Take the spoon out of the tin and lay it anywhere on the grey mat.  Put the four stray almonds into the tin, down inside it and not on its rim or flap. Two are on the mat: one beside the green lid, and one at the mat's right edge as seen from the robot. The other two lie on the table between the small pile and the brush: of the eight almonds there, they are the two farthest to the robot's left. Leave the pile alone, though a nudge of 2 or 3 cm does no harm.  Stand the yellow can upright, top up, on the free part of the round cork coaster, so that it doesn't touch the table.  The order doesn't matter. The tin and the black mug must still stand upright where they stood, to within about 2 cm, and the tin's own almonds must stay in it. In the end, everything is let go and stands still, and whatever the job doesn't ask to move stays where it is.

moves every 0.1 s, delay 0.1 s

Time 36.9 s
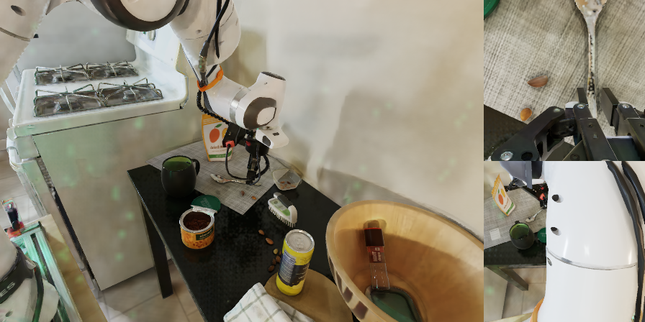C533 R514629421488599501519501598022e460493346

R495481499499525498500
R495481499499526498500
R495484498499526498500
R495486496499526498500
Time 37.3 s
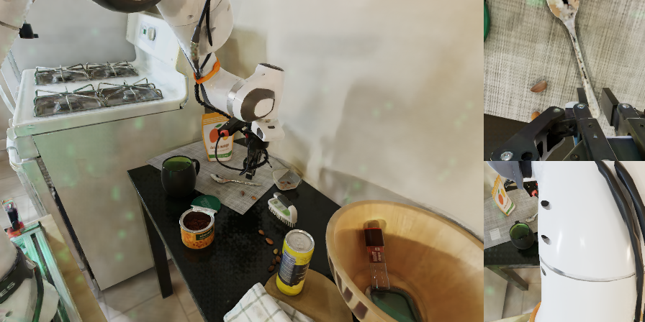C533 R513623421491600502544503590022e457489347

R494489494499526498515
R494491493499526498515
R493494491499526497511
R492496490500526497500
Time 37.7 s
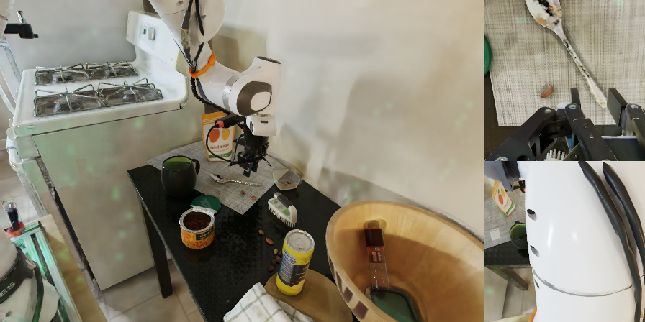C533 R513620419493600501566504575037e453486347

R490499488500526497500
R489500486500526497500
R489502484500526497500
R489503483500526498500
